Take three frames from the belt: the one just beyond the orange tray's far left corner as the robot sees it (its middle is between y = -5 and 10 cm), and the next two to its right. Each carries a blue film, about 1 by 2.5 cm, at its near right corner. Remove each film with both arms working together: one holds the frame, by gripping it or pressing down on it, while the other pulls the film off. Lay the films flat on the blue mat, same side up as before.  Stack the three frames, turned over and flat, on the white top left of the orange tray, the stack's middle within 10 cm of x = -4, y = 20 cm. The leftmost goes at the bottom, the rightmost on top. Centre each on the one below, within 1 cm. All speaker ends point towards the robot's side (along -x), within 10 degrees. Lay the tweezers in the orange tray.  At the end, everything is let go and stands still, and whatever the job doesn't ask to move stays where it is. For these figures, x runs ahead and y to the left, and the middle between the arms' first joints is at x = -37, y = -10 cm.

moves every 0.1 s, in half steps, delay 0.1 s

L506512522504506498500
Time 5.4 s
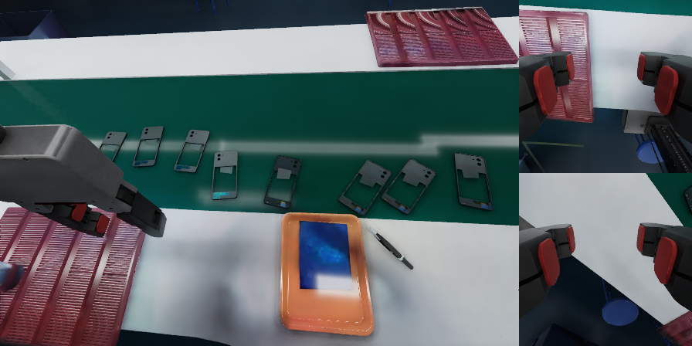C560 R637614253500600502578499563106e683546226 L420616287498600498600502493106e383552260

R504500500 L510522545509510493500
R504500502 L523542584519522488500e464510475
L534556616527532484500e459524467
L542556623529536484500
L546550619529536484500
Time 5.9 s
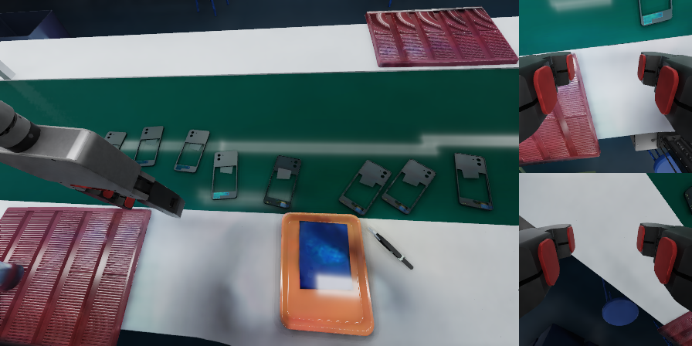C560 R637614253500600502578499562106e683546226 L427625306508599511596495472106e378556256

L560544619532540479500
L570542621536544477500
L579532608538546477500
L584524595536548479500
L587512577536548477500
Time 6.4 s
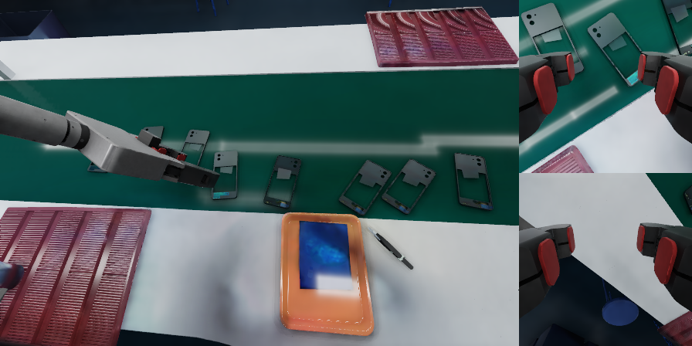C560 R637614253500600502578498562106e683546226 L445636335536588531575493434106e376569248

L587504561536546477500
L585496537536546477500
L582490521536548475500
L572486500536548475500
L569482484536548475500
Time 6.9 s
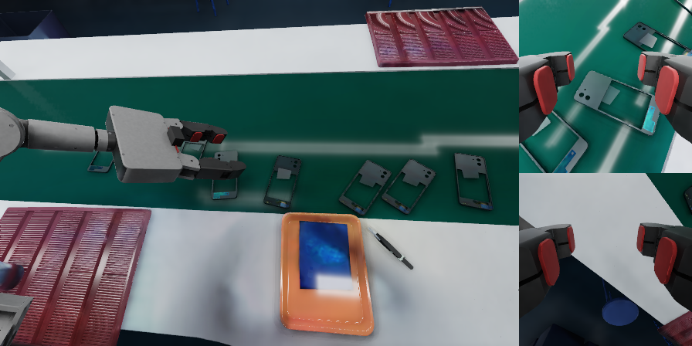C560 R637614253500600502578499562106e683546226 L467636346567566533537508408106e379578244

L554486475530540479500
L540490471527532482500
L522502480517520489500
L513512489508510495500
L506514496
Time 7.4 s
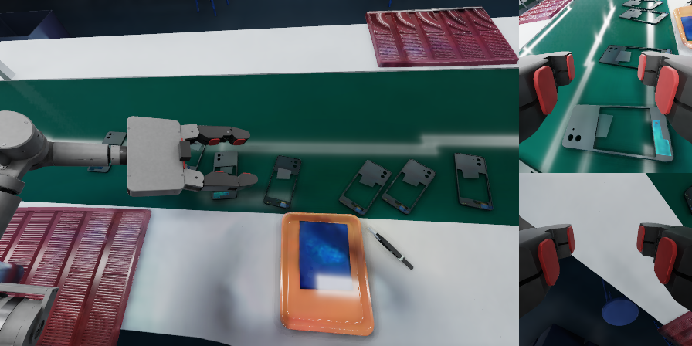C560 R637614253500600502578499562106e683546226 L478637339585548523511525404106e384582245

L500512500
L496506502
L496502504
L496500504
L496500502
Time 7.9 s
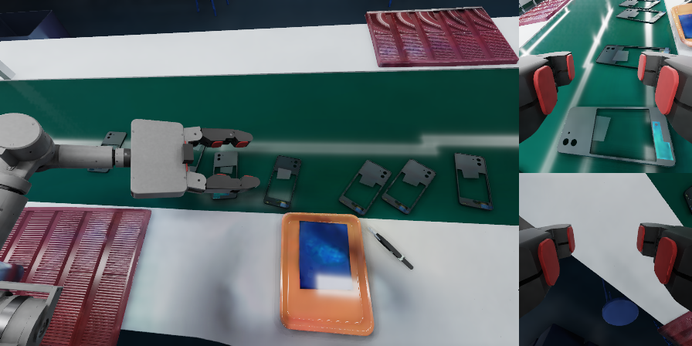C560 R637614253500600502578499562106e683546226 L479638338585548522510526404106e386582245

L494500502
L494500502
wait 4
L502510500
L506520499
Re513478487 L508526499
Re517470483 L510526497
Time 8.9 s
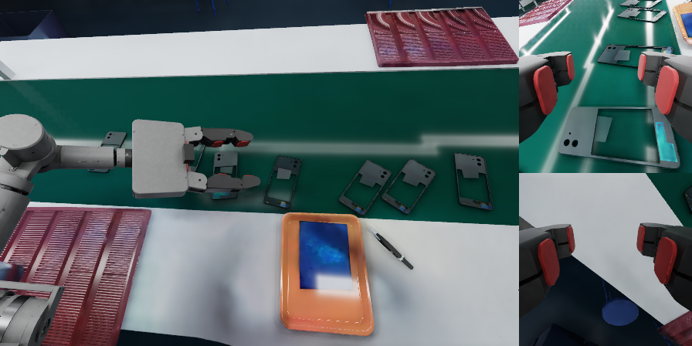C560 R637615253501600502578499562106e683546226 L480639339585547523511527404106e386583245

L514522497
L518514495
L527506492
Re516466481 L535502489
R481510512504502502500e513468483 L543502482
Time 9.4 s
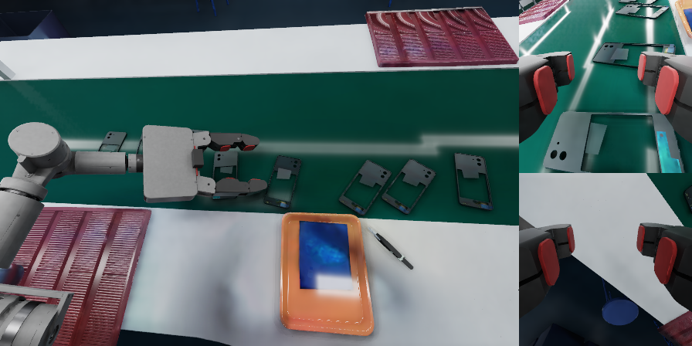C560 R637615253501600501578499562106e684543224 L486643338585547523511527404106e389586244

R462520525508504503500 L544504480
R424540551515504509500 L547504482
R396554571521506512500 L549502486
R386554576523508512500 L543500488
R388550574523508512500 L537500491
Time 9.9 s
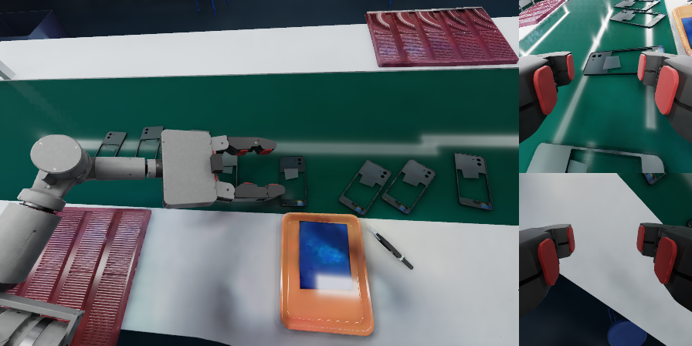C560 R620623265494599515581496558106e682545226 L497643334585547523511527404106e391590241

R382546580525508512500e462526531 L505488494
R375546587527508514500e455530534 L477476494
R371540591529506514500 L469452489
R371536591531508513500 L472434482498502498500
R379528584531508513500 L469456440494506497500
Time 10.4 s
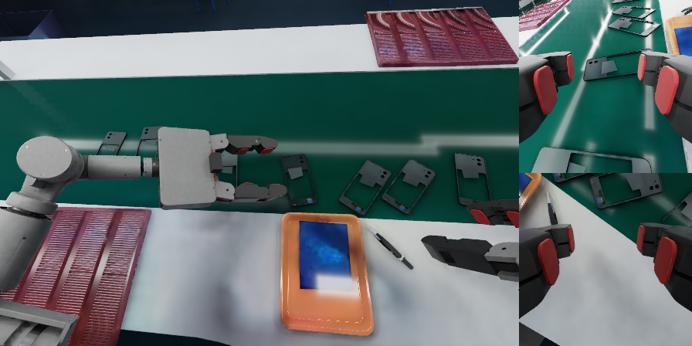C560 R588634288485591539587493549106e669556235 L496636331585547522510526404106e388591238

R384522580529506514500e434540524 L464484403490510495500
R378516582531506513500e426540522 L462496383487510493500
R371510589535508515500 L460500377485510493500
R365510588540508517500 L458498377485512493500
R363510586540510517500 L458498377485512493500
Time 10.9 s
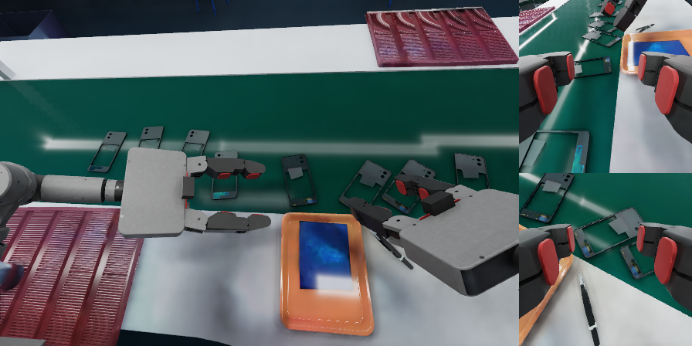C560 R555637311478572565592494538106e647572239 L486631306589544511504516401106e378591227

R358504580544510516500 L456496377485510493500
R354498577550510518500 L454494377485510493500
R361494560550508518500 L468500404490508495500
R369488545548506518500 L482506433494506497500
R408494526533500509500 L497512468
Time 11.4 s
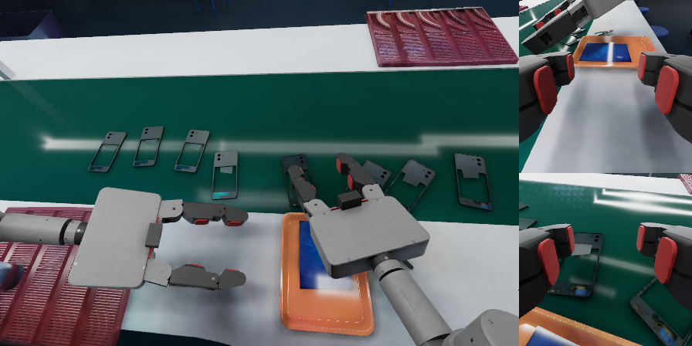C560 R521639333481534592598502520106e615592227 L476631277592539498495505400106e370591212

R441502509518496502500 L505514492
R468504505508494499500 L504510500
R482506502504494498500 L502504500
R488502501504494496500e504504496
R488498501504494496500e506504498
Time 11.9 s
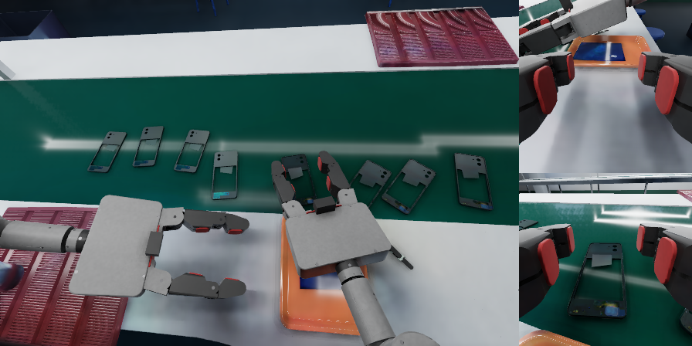C560 R514640334481527594598503519106e603595221 L476633275592539497495504400106e371592210

R486496501504494496500
R488498499504494496500
R488498499504494496500
R488496499504492498500
R492496501
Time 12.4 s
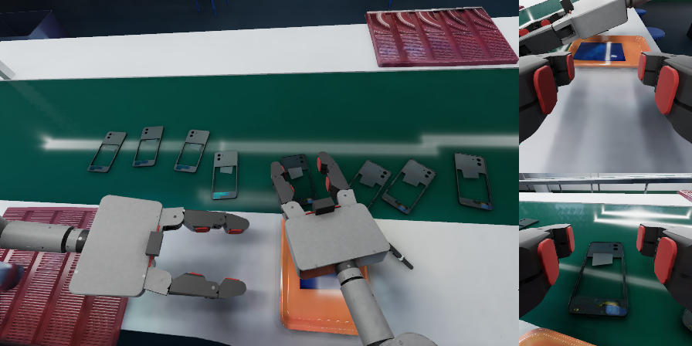C560 R514640334480527594598502520106e603596220 L476633275592539497495504400106e371592210

hold
hold
hold
hold
hold
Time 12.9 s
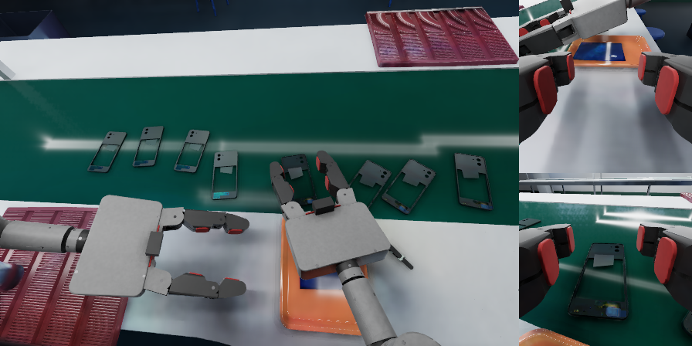C560 R513640334478526594598502522106e604596220 L476633275592539497495504400106e371592210

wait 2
R498514504502500500500
R497526508506500499500
R497534510508500501500
R495538508508500501500
R494528504504500502495
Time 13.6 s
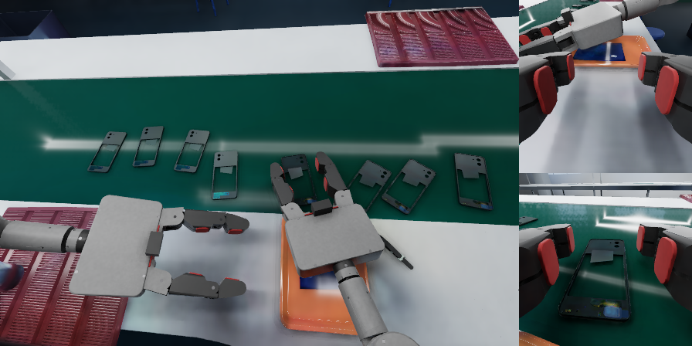C560 R513646337479522595598501522106e601596218 L476633275592539497495504400106e371592210

R494514499500500500495
R498506498500500500489e497510484
R500504500500500500489e498512482
R500506500500500500489
R500504500500500500489
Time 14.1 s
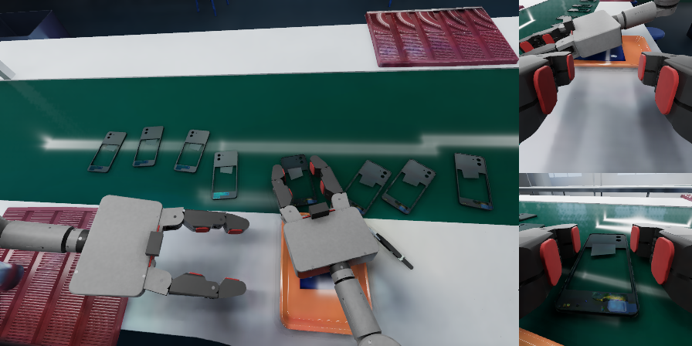C560 R512648337478521595598501522078e597597214 L476633275592539497495504400106e371592210

R500502502500500500489
R500500502500500500489
R498500504500500500489
R499500508500500500489
R499500508500500500489e497504490
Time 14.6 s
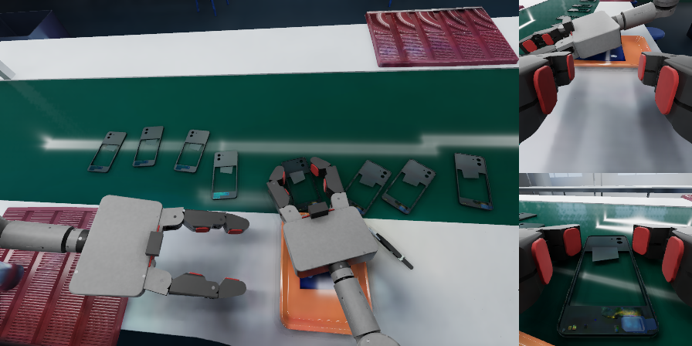C560 R512649337478521595598501522052e597597214 L476633275592539497495504400106e371592210

R499498508500500500489e497506488
R499500506498500500495
R499496506498500500495
R499480506496500500495
R498466504492500499505
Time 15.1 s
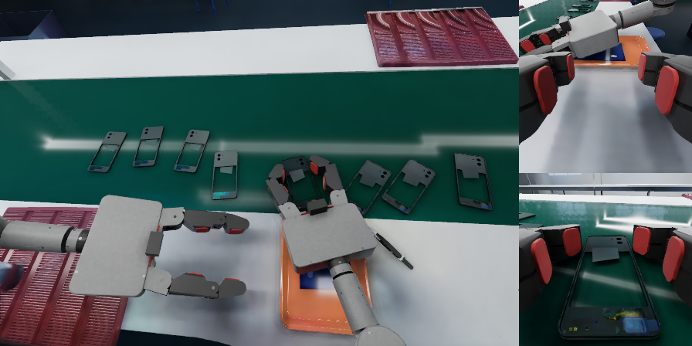C560 R511648339478522595598501522051e597597214 L476633275592539497495504400106e371592210

R500450504488500497500
R502442504486500497500
R502454504488500499500
R502470504492500499500
R502486502
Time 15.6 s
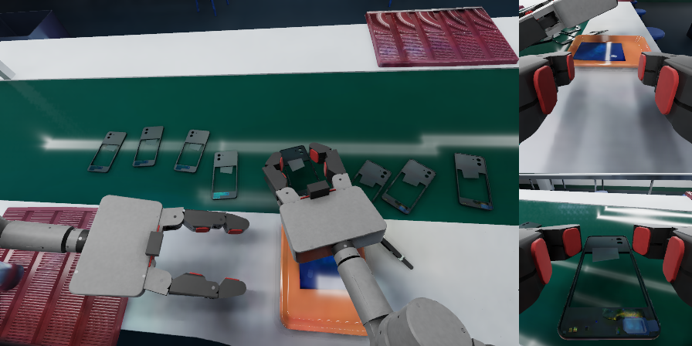C560 R511635340478531592597501523051e602596219 L476633275592539497495504400106e371592210

hold
hold
hold
R482498498500490500500
R463498495498478500500
R442496481498460498500
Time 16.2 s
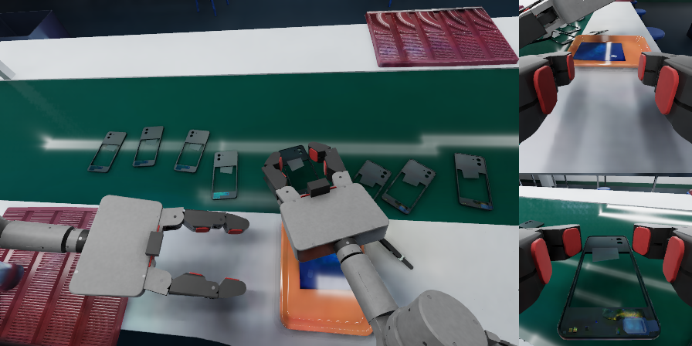C560 R509635339474533591596502527051e606594222 L476633275592539497495504400106e371592210

R427496466498446498500
R429496440498438500500
R437494419498436500500
R455498399500438502500
R469496392502440504500
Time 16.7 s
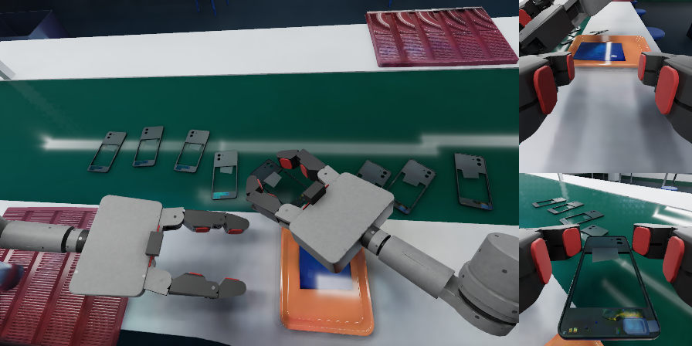C560 R489632321429533562566502575051e633581237 L476633275592539497495504400106e371592210

R492500378502440506500
R505494369505440508500
R526500355505442508500
R543504348505442508500
R537512393503460510500
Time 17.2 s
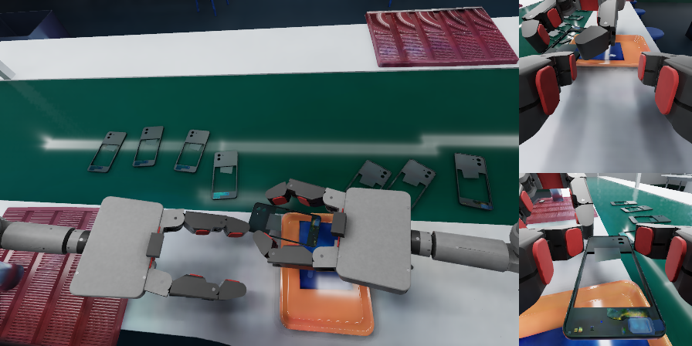C560 R491633290406527522523501597050e647565244 L477633274592539496495504400106e371592210

R525524444501480510500e495524492
R510522477501492508500e485526493
R499514492501498506500
R498506498
hold
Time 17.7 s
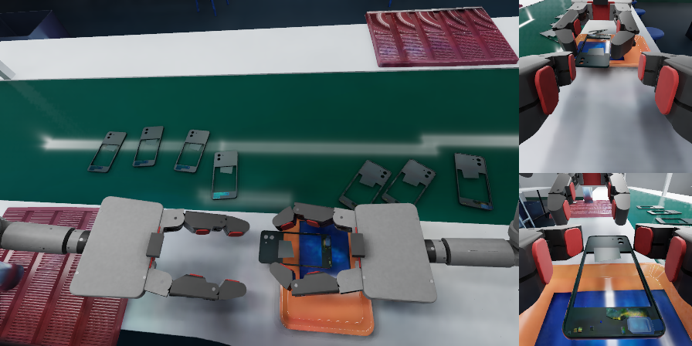C560 R496638279403521509509500600050e648569242 L477633274592539496495504400106e371592210

hold
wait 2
R500508498
R498514496500500502500
R498516496
R498514496500498504500
